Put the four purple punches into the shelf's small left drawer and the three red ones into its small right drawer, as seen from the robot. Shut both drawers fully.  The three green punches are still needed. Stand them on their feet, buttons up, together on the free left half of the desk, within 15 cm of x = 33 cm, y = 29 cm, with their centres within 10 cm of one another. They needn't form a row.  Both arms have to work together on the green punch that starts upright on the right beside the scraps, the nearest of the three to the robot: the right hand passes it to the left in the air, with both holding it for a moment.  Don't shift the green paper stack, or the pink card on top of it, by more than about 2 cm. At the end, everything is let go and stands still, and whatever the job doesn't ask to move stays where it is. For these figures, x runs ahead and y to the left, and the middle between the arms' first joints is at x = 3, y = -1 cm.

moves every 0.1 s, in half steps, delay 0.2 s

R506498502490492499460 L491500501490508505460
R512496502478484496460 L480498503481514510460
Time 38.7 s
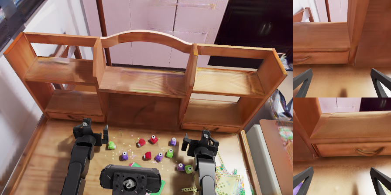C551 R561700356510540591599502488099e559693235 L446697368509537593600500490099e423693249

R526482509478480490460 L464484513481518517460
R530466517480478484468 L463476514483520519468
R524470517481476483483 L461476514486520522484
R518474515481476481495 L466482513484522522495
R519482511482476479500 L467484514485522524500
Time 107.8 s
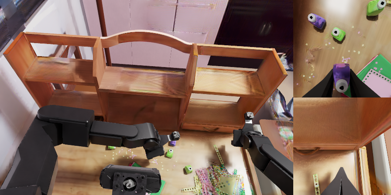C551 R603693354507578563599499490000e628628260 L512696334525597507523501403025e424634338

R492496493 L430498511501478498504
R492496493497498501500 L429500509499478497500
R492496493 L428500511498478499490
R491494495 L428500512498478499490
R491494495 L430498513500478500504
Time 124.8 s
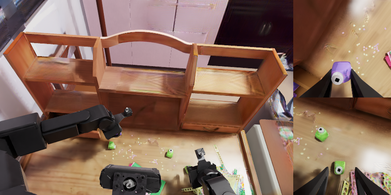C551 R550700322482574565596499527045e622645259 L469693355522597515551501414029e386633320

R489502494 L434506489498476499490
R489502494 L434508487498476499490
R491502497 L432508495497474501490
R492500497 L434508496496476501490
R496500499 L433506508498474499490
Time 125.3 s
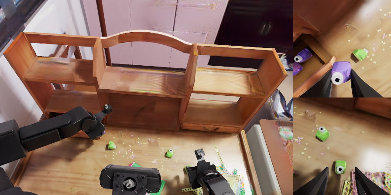C551 R549700321482574565596500527045e622645259 L451693355518596520570501429029e375630310

L432508512500474500490
L433512521499474502490
L432516525497472501490
L430516535497470501490
L426518535497470503490
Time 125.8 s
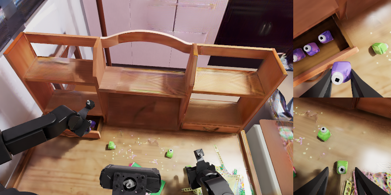C551 R548700321481574565596500528045e621646259 L436692358515596523583500445029e368626303

L427516538497470503490
L428516536497470503490
L425516537499470502490e496512488
L425514537499470502490e498512489
L424518535497470501490
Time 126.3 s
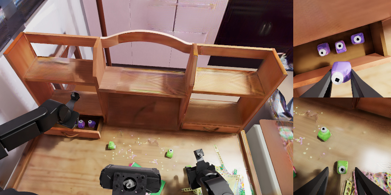C551 R548700321481574565596500528045e621646259 L420692369509596526595500468029e366625300

L428518536495470502490
L436532530497474503490
L451544525497480501490
L478536513498490499490
L496544501
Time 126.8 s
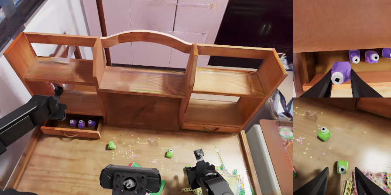C551 R548700321481574565596500528045e621646258 L404695377502596527599501489029e366626299

Re498506493 L500550494
Re499506491 L501554492494498500490
L501544492494498500490
R504496506 L500538494
R504498506 L499538491
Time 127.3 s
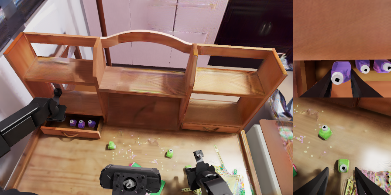C551 R548700320481574564596501528045e621647258 L404700378502596528600500490029e368629300

R502498505 L501540492
L503538492
L502538494
L500536494
L499532491
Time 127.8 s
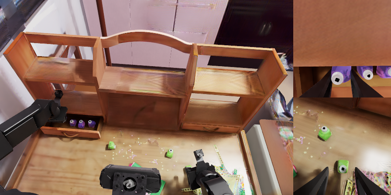C551 R548700321481574564596501528045e621647257 L404704379503596528600500491029e369631301

L500528489
L500526487
L502524488
L501518492
L501508498
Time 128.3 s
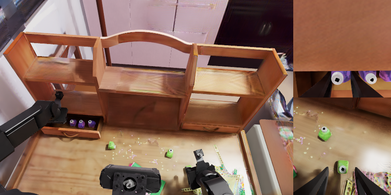C551 R548700321481574565596500528045e621647257 L403706378503596527600500491029e369632301

hold
hold
hold
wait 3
R502518494498498499500 L500500500502500501514
R504538489496494501500 L500500500502500501510
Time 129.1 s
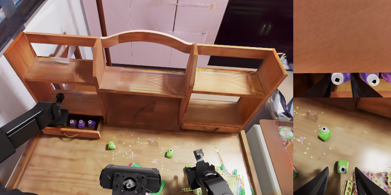C551 R548700321481574565596500528045e621647257 L404708378503597526600500491029e370632301

R511558487492498497500 L501474503502500501507
R519566490493502495500 L501446509506500500500
R510558497 L502426501513502500500
R508554496497502497500 L496414488517502500500
R507538492 L495438460520502498500
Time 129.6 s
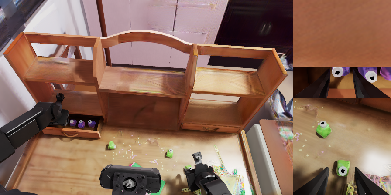C551 R548706321478573565595500531045e621648257 L404706377502597526600500492038e368631300

R507524487 L498468440522502497500
R504514489 L507498439510506497500
R503512491 L506498441511506498463
R503512491 L502486448525502496463
R503508491496500499493 L496518439524502498478
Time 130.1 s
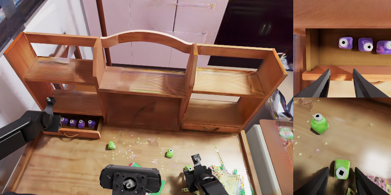C551 R548711321479573565595500530045e619650256 L402698367502592540600501492030e361625289

R503502492498500499493 L498540459526502499500e489514458
R504498495498500499475 L510546484521502495500e502536477
R502498494498500499479 L515546495517502495500
R502476501502500501490 L506522508511500498500
R503458503504500499493 L493504508
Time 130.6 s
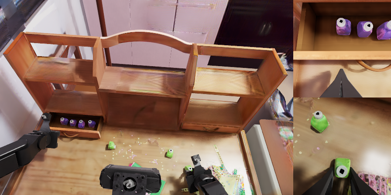C551 R548711321480574564595500531026e620650256 L402706358505581559600500491000e358627280

R501430504504498501493 L492492529
R500412506506498502493 L495490549
R500414517510498501490e513474498 L499486574506498500500
R497428516508498501490e510482497 L505484580506500500500
R499456508 L503486580
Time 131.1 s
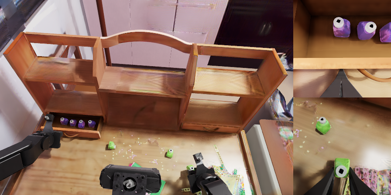C551 R549703319480575563595500530025e621647256 L402710362506580559600500491000e360631282

R499474504504498501504 L503484575506498500500
R504484506 L501484556506498500500
R507486505503500499490 L500484547
R504486506 L498486542
R503486503502500501504 L499486544
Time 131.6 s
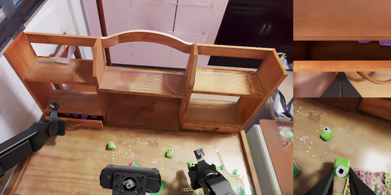C551 R548698320479574564595500531024e622646256 L404709375506580560600499491000e364636289

R501486504 L497486537
R501490504502500501490 L497486531
R499496502 L496484528
R500500500500500500504 L497484527
L496484528e508508507
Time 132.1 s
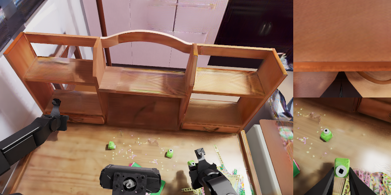C551 R548696320479574564595500531024e622645256 L404709381506580560600499491000e366638292

R499502497497500501490 L498486529e508508507
L499486525
R500500500500500500504 L498486518
L496482518
R500500500500500500490 L497482516
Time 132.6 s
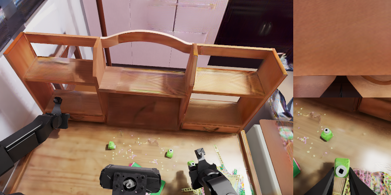C551 R548696320479574564595500531024e622645256 L405710383506580560600499491000e368639294

L497484516
L497482516
R500500500500500500504 L497484516
L497484514
R501500498500500500490 L497484514
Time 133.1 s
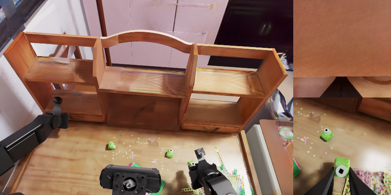C551 R548696320479574564595500531024e622645256 L405710383506580559600500490000e368639294

L497484514
L497484514
R500500500500500500504 L497484514
L497484514
R500500500500500500490 L497484514
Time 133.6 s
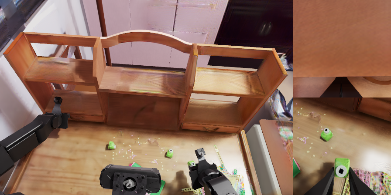C551 R548696320479574564595500531024e622645256 L405710383506580559600500490000e368639294

L497484514
R500500500500500500504 L497484514
L497484514
R478502503500490500490 L498474493
R457502506498478499490 L501464473506502500500
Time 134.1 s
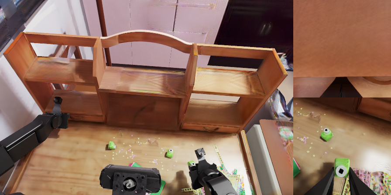C551 R548696320479574564595500531024e622645256 L405710383506580559600500490000e368639293

R442500513500472500504 L522462455509518499540
R431504516502468501500 L545478440507532498540
R429512515500468500490 L563506429501540498533
R435514517500470500490 L570510429501540498513
R434512519500468500504 L564508434503538499500
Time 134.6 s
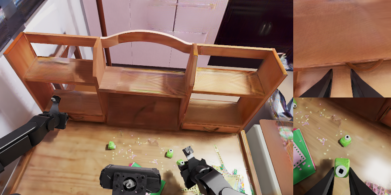C551 R536695321464574557585501552024e620646262 L409701380514574566598500478034e364634289

R435514517499468497500 L563510429501540498500
R434514519501470498490e465530545 L561510430499540497500
R432514518500470500490e462530546 L559508430499538497500
R434514519498470499504 L558508432501538498500e493500485
R436508526501470498500 L562508428499538496500e496504486
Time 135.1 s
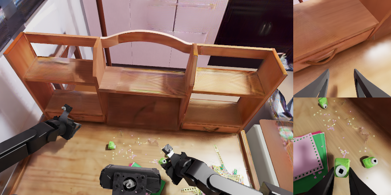C551 R516696322447574542562500578024e613651275 L426698368540568561583502444041e361632286

R431510520498470499490 L562506433499536491500
R429514515496468499490 L564498440503538492500
R431514520498468499504 L561498441502538494500
R433514521498470499500e447512560 L563500437500538494500
R433514521499470497500e441512560 L566496441501538492500
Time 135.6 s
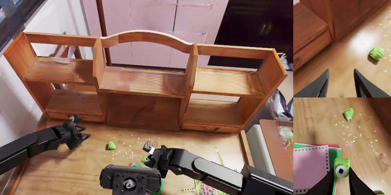C551 R499695325437573524535500594024e604654289 L440698355561564547559502420041e361632286

R429512519498470499490 L570496440499538491500
R439510523501476498490 L572496441499540491500
R450512521499480497504 L572494441500540489500
R473514510496490499500 L567496443499538491500
R490512511497500497490 L560500445496534492500
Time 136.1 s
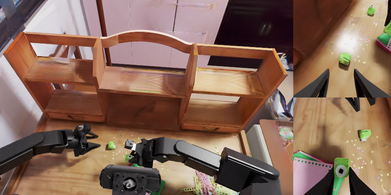C551 R486695327433573509511499599024e593655301 L454695345577558527532502405041e363634289

R498512506 L539502463498522495500
R497510503498500499504 L531504466497518497500
R497508503 L528504463495520496500
R497508503 L531504466497520497500e516522510
R497506503498500499490 L525508473497516497500e514522507
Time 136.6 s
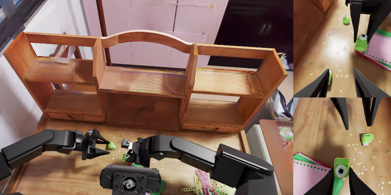C551 R483696328433574506509499600024e590654303 L466693337584553508509501400041e367637294

R496502501 L514506484497506497500
R497500501500500500504 L508510484496506501500
L509508480496508501500
R498500499500500500490 L514508479496508499500
L514506479498508499500
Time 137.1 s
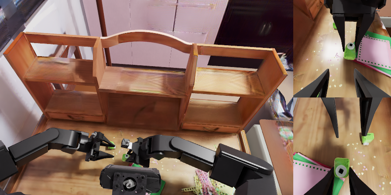C551 R483697329433574506509500600024e590655304 L471692333586551498498501400041e370640296

R500500500500500500504 L512506479498508499500
L514506478496510499500
R500500500500500500490 L511506481496508499500
L505510487
R500500500500500500504 L498512487
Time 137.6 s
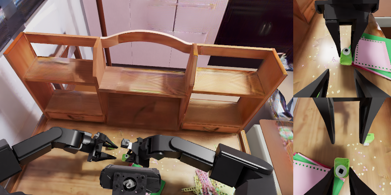C551 R483697328433574506509500600024e590655304 L473691331587549494492502400041e371641298

L498510487
R500500500500500500490 L499510485
L499510485
R500500500500500500504 L500508487
L499506491
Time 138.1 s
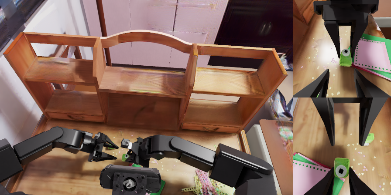C551 R483697328433574506509500600024e590655304 L474692331587549493492502400041e372641298

R500500500500500500490 L500502494
L499502496
R500500500500500500504 L499502496
L499502496
hold
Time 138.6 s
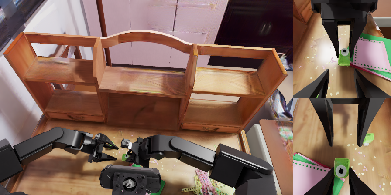C551 R483697328433574506509500600024e590655304 L474692331587550493491501400041e372641298

R500500500500500500490
hold
R500500500500500500504
hold
L508508494
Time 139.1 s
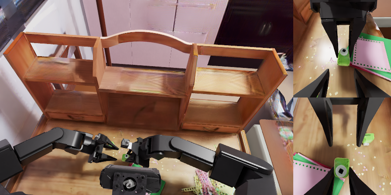C551 R483697328433574506509500600024e590655304 L474692330587550493491501400041e372642298

R500500500500500500490 L516514491
L516512491
R500500500500500500504 L519508494
L517508500
L518510498
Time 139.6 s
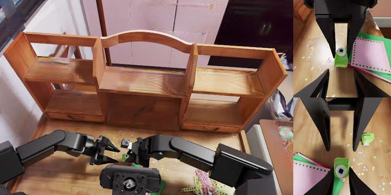C551 R483697328433574506509500600024e590655304 L475695329587550492491500400041e372643298

R500500500500500500490 L513506498
L513504500
R500500500500500500504 L513506500
L517508500
L513508500
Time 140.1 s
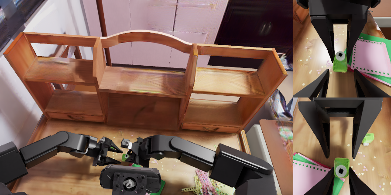C551 R483697328433574506509500600024e590655304 L478696328587549492491500400041e374645299

R500500500500500500490 L506506502
L501504504
R500500500500500500504 L501504504499498502472
L500504506499498502472
L501502503500500500484
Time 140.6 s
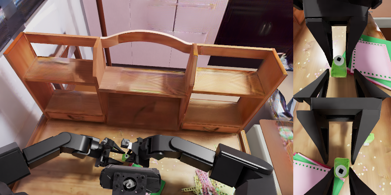C551 R483697328433574506508500600024e590655304 L480696328587549492491500400035e375646299

R501500503500500500490 L502502501500500500489
L502502501500500500489
R501500503500500500504 L502500501500500500489
hold
hold
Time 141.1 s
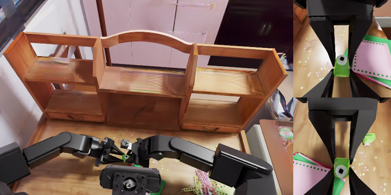C551 R483697328433574505508500600024e589655304 L480697328586550493491500400025e375646299

R501498503500500500490
hold
R499498502500500500504
hold
hold
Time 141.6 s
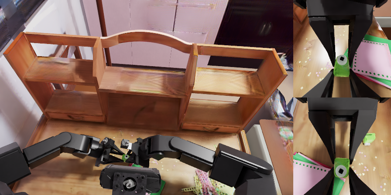C551 R483697328433574505508500600024e589655304 L480697328587550493491500400025e375646299

R500498500502500501518
R500498500502500501518
R500500500500500500512
hold
hold
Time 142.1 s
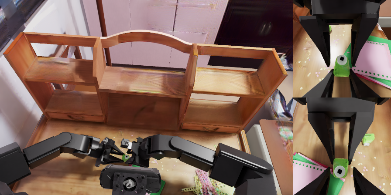C551 R483697328433574505508500600040e590654304 L480697328586550493491500400025e375646299

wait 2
R518486498502500501500
R537470498
R560466494500504500500 L478490503
R574472495 L458482504
R575484486500506500500 L431490509501494503490
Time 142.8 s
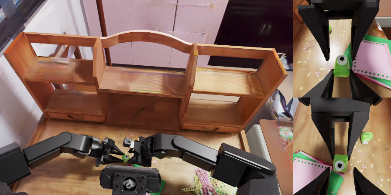C551 R487694329433574506509500600040e593652303 L480697328586550492491500400025e375646299

R576490489500508500500 L421492512502490501490
R574494484500506500500 L422496510502492501490
R574500482498506499500 L423506502499494502490
R573504479496506501500 L423506507499492502490
R574506477496506501500e547482438 L417510513501488504490
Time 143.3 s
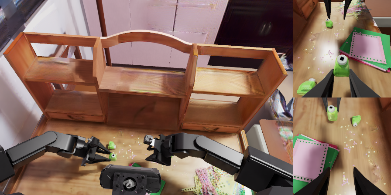C551 R505691330434574512515498599040e607644293 L466694328588548494493500400025e368638294

R576506478496506499500e546480438 L415510512501488504490
R574506477497508501500 L416510510499490504490
R575506480498508499500 L417510513499490504490
R576508478496508499500 L415510512501490504490
R575508480496506499500 L414510510501490504490
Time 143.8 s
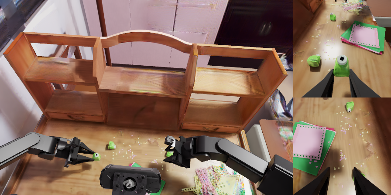C551 R523690328434573515521499598040e618637281 L449695329588547499499500400025e361631287

R578510483497508497500 L414508510501490504490e484476469
R581512486497510497500 L416508510501488504490e485480471
R585516488495510496500 L417508513499488502490
R589518489496510494500 L423522509501492504490
R588516491498510495500 L432534512501490504490
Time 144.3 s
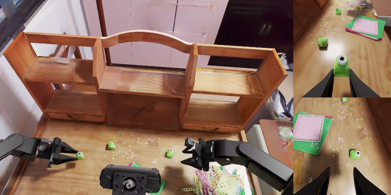C551 R540689326433572519526499597040e626628270 L432696330588547504504500400025e358626282

R589516489495510496500 L458550504497492503490
R589516487495512496500 L477560500495496502490
R589516489496512494500 L496558501497498501490
R588516485496510494500 L500558500499498502490
R587514488497510497500 L494534498
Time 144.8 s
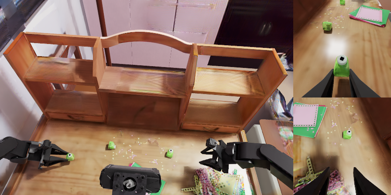C551 R558689325435572523532499595041e630619261 L422705332588548507508500400025e358627281

R585514488495510496500e508480467 L490516499
R563516489496508494500e504490476 L492506497
R550514490495508496500 L492506497
R545510486495506496500 L492506497
R551510488497506497500 L492506497
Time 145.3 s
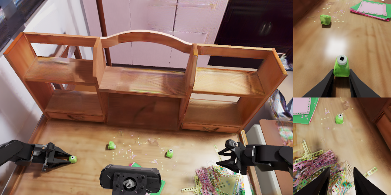C551 R574690325436573526537499593041e632614255 L422710332587548507508500400025e360631283

R545512486497504497500 L492504497
R530514487495504496500 L494502498
R524512485495504496500
R524510485497504497500
R531512485495504496500
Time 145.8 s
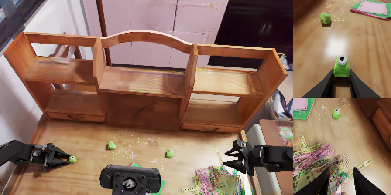C551 R580690325437573528540499592041e632612254 L422711332587548507508500400025e360631283

R531512485495504496500
R529510489
R528510487
R524510487
R517510487
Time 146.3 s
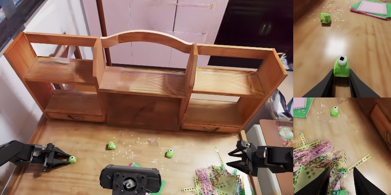C551 R584690324437573528541500591041e632611253 L422711332587548507508500400025e360631283

R513510488
R513510488
R513510488
R513510488
R510508491
R505504493
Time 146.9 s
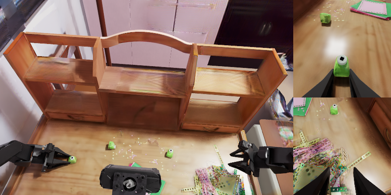C551 R586691323438574528542500591041e632611253 L422711332587548507508500400025e360631283

R501502496
hold
hold
hold
L500500500500500500518
L500500500500500500518
